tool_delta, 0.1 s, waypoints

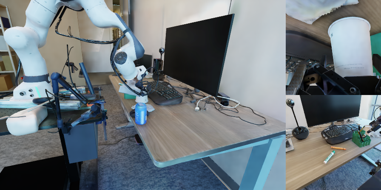R 2 308 913, 31 72 62, -89 -1 46, 88. Camera 372, 0 34 94, 100 -1 0

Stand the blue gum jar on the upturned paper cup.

R499502499500500500500
